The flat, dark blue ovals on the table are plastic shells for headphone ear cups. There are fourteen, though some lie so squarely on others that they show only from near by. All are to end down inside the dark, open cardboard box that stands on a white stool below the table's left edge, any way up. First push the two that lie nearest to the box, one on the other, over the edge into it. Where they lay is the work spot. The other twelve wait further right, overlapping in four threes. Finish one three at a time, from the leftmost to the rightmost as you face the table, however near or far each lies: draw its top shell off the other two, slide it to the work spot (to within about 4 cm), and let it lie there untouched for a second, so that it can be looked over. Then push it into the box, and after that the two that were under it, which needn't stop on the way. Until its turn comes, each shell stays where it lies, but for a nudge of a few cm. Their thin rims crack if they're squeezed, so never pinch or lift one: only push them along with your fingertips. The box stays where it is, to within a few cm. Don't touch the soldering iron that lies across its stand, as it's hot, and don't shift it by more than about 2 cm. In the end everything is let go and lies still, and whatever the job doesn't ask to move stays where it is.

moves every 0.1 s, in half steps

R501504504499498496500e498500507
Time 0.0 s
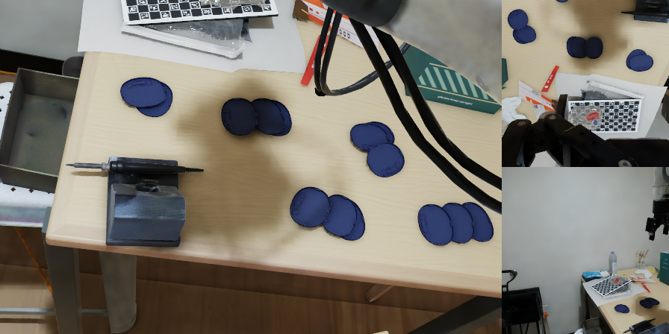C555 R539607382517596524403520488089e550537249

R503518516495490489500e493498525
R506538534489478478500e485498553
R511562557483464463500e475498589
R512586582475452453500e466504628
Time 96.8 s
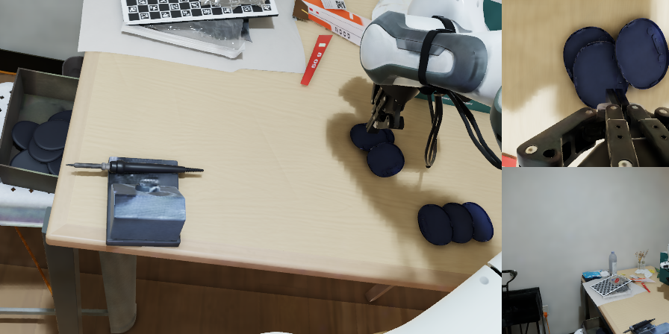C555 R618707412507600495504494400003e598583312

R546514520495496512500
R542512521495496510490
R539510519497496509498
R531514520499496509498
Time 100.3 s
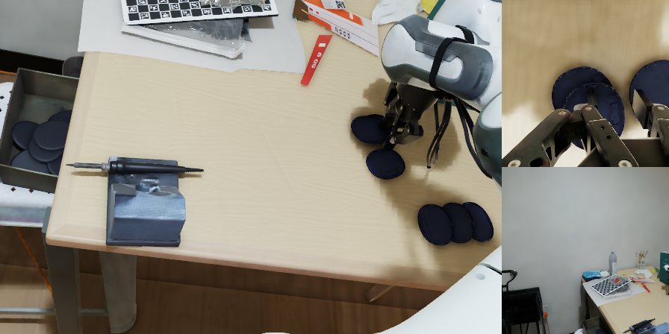C555 R628715414501600493505493400044e601595315

R490526495507498502513
R489524493507498502505
R489502493509500501500
R489480493511500501500
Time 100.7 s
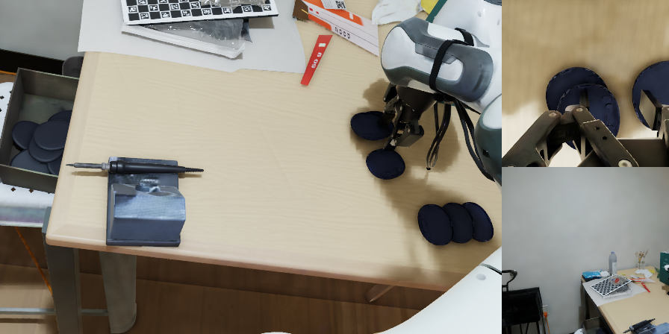C555 R628715415501600495505495400053e602594314

R471460482511500501494
R456442472511500501494
R448442466508500500490
R448450459504502499495
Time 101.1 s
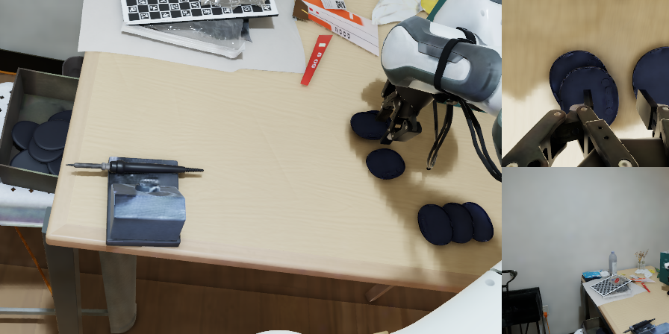C555 R624711415499600499506499400045e602590312

R461464462
R472478469
R482484476
R488490481
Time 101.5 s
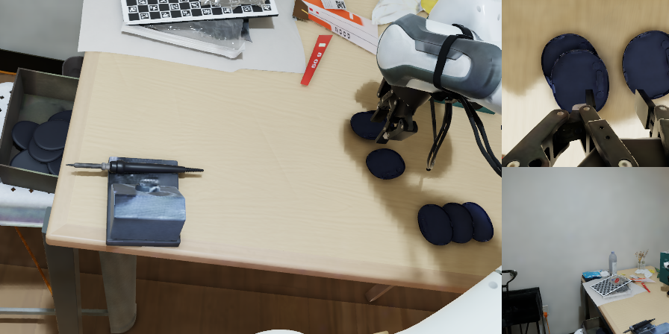C555 R621709412500600498507498400043e602586311

R500500500500500500500
R500500500
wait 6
R515500493502498485500
R531500486504498472500
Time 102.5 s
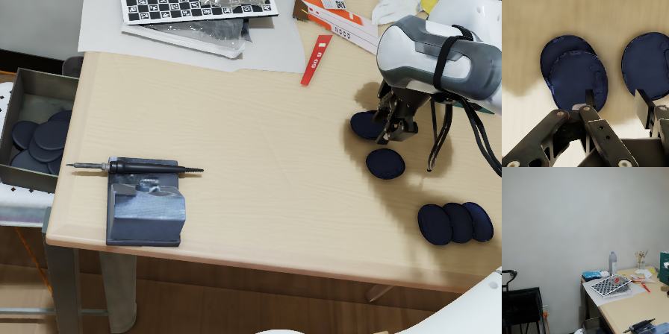C555 R622709412502600498507497400043e601586311

R546502480506498456500
R550500472508498450500
R550492464506498446500
R548484460508498445500
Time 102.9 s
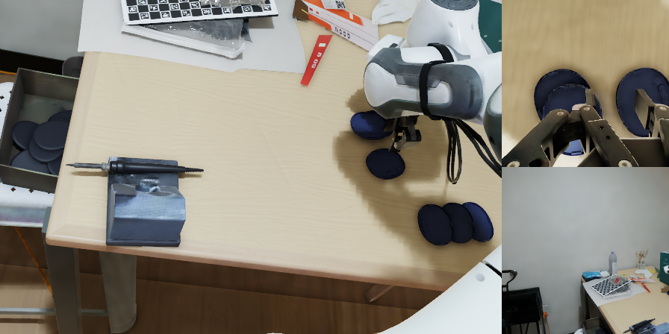C555 R630712411525597500509497400043e597584313

R548480458508498445500
R547480456510498445500
R543482457511498448500
R536484460511498455500
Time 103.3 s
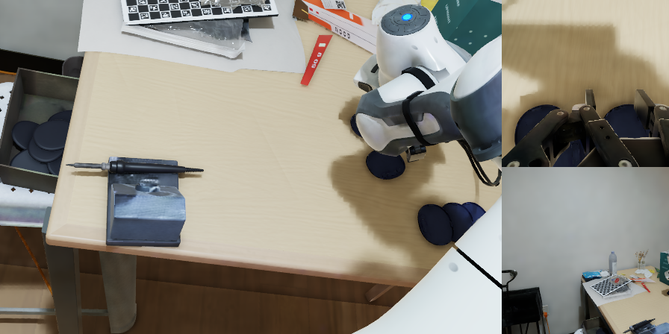C555 R639712407551586503510497401043e591581316

R523484466510498465500
R512492469509498474500
R503498474509498481500
R499502475507498483500
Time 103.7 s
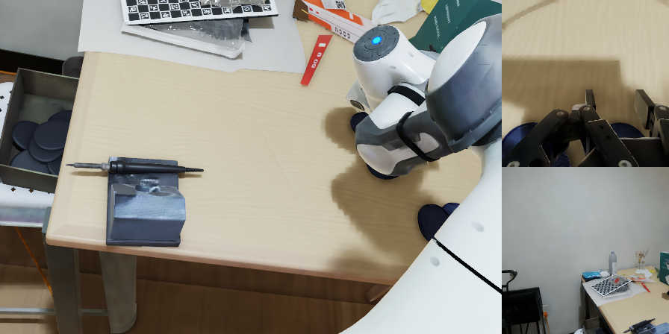C555 R643712405562578505511498401043e587580318

R495504476507500488500
R492506480504500493500
R488510481
R487512483
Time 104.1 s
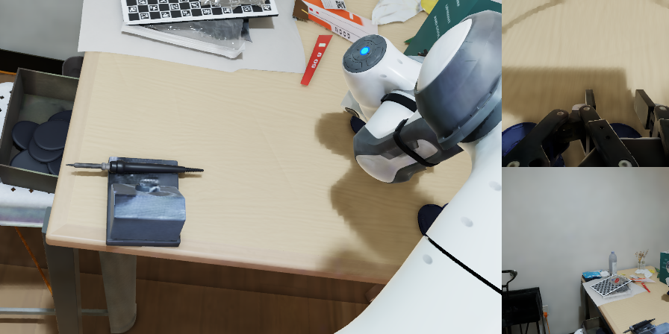C555 R643713404566575507511499401043e585581320

R487512483
R489510485
R492506486
R492504486
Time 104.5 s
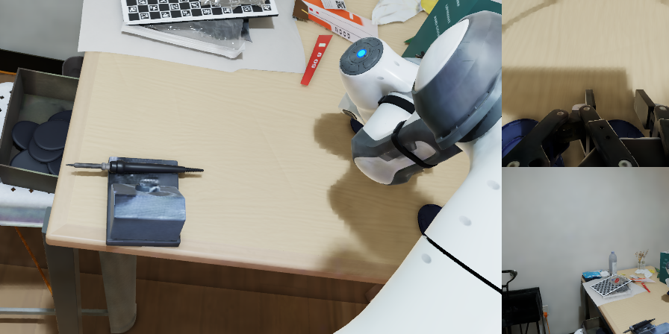C555 R642714404566575507511499401043e585581320

R492502486
R492502488
R494502487
R495498491
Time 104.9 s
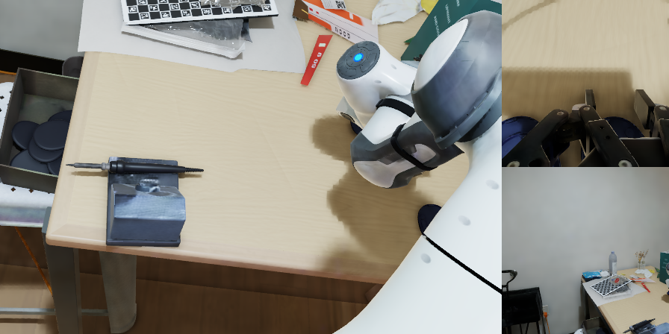C555 R642715402566574507511499401043e585581320

R496496493
R497494497
R498492499
R500492500
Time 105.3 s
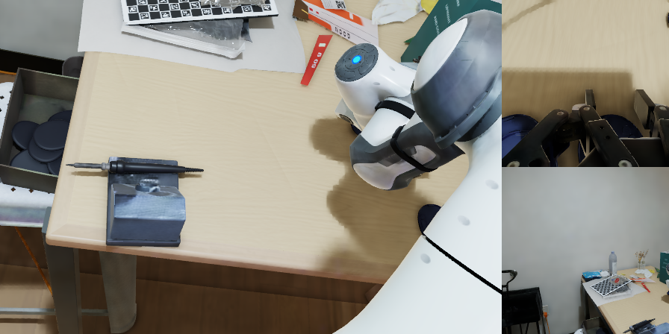C555 R642715402567574507511500401043e584581320

R500492500
hold
hold
hold
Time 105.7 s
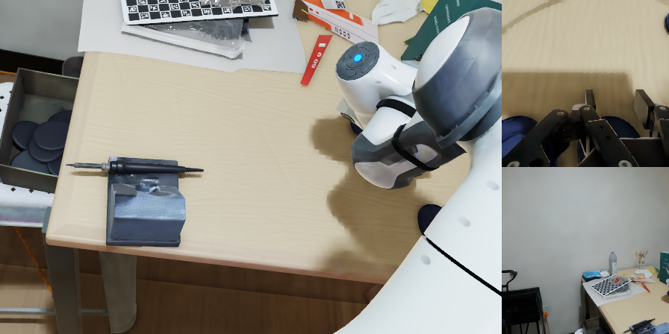C555 R642714402567574507511500401043e584580320

R498504501
R499504502
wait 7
R498510501
R496518499
R484520495500502500500
R472520490
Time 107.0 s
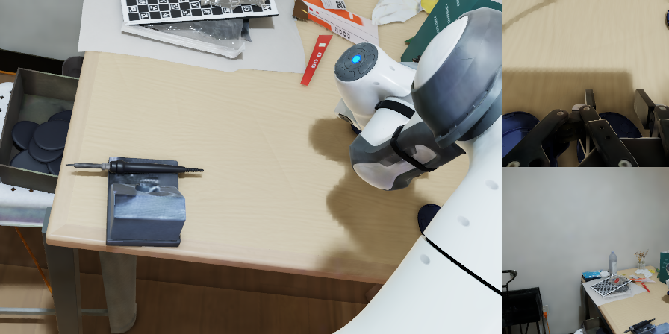C555 R640715401566575507511500401043e584580320

R459518483500506500500
R450512480500510500500
R442510476499516498500
R434508468499522498500
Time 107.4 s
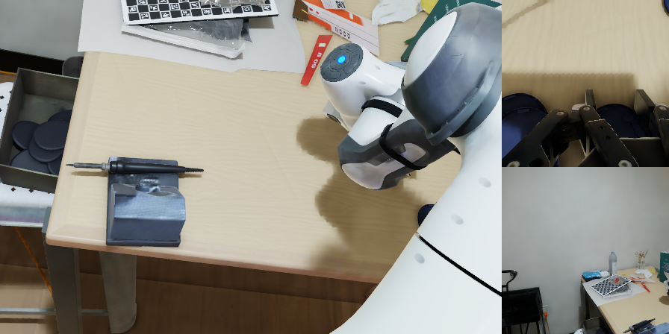C555 R635716401567574506508501400043e581580321

R418508464498528501500
R407510463498532501500
R398508466496534501500
R393512470496536501500
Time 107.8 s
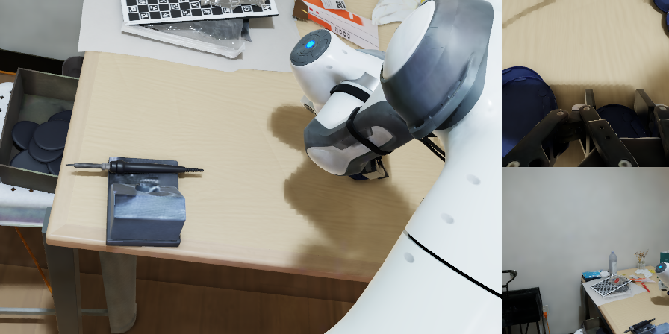C555 R623716399567574497495501400043e576579323

R389516479497534503500
R392518489499532502500
R396520502498528501500
R399524512498526501500
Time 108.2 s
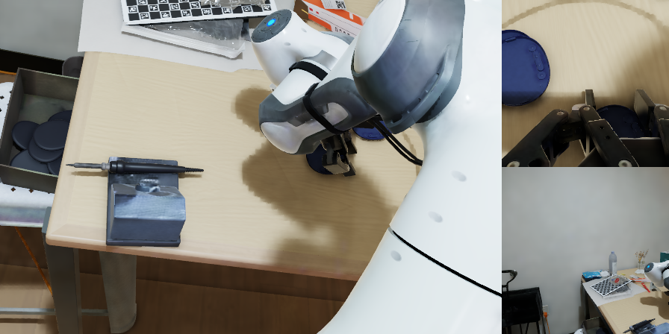C555 R608716398566574489483501402043e570579325

R429526513498520501500
R429530515498518501500
R424530517499518502500
R436530511497516503500
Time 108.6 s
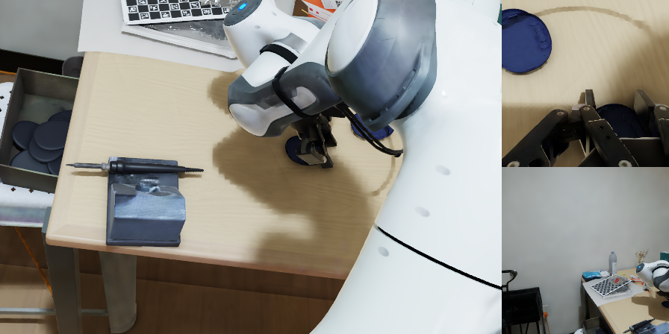C555 R598716400566574486477502403043e566582327

R421536516497514503500
R413536516497512503500
R426538512497512503500
R415538516497510505500
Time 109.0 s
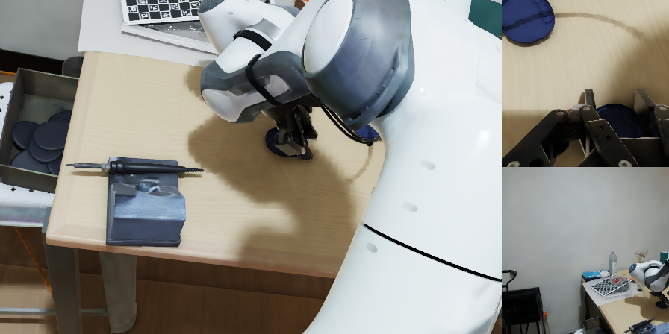C555 R589716403567573484475502403043e562584329

R409538517497510505500
R424534513497508505500
R417538515497506505500
R409536517497506505500
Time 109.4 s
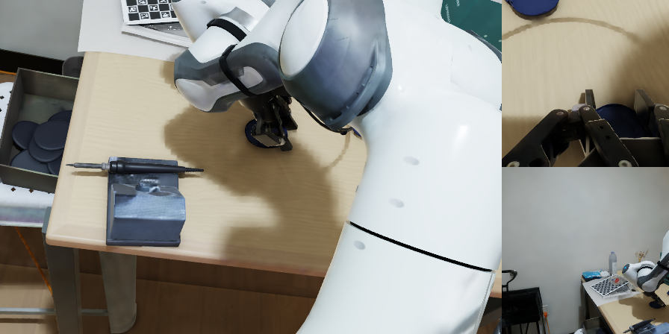C555 R579716406567573485476502403043e558587331

R424538513495506506500
R417538515495504506500
R409540517496502507500
R426536512496502507500
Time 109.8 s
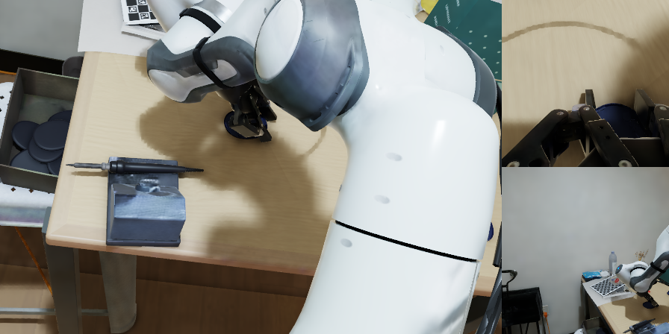C555 R569716410567573487478502402043e553589333

R417534515496498507500
R411534517495496506500
R426532512495496506500
R419534514495492504500
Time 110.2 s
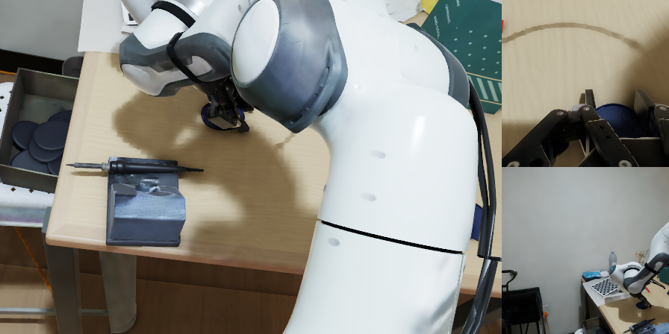C555 R559716413567573490483503402043e549591333

R413528516493488504500
R431528513493490504500
R423530515493486504500
R420528518495480504500
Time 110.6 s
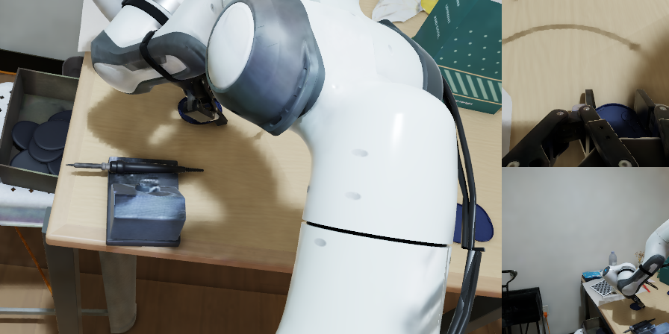C555 R548716415568574495490502401043e544593334

R438526515495484504500
R435524513494482502500
R434526516494478502500
R432528517495476504500
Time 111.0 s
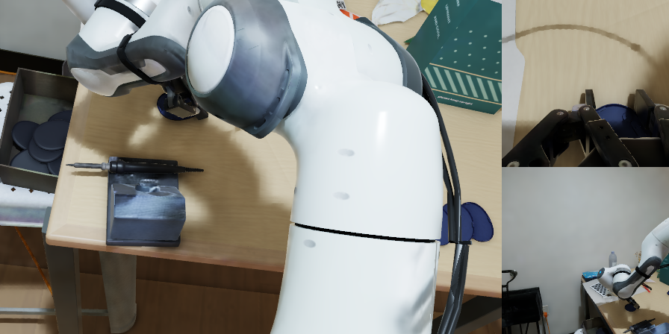C555 R539716417568573501500502400043e540594334

R429526515495474504500
R436530511495476504500
R444532509495478504500
R451536504495482504500
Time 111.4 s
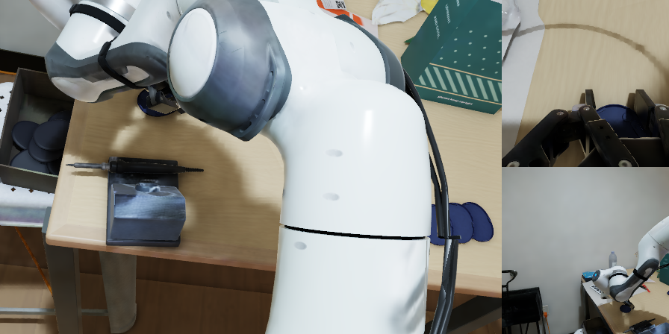C555 R530716419568573509512501401043e536594333

R456532501495484504500
R464526498495488506500
R469520495495492506500
R486500494495494506500
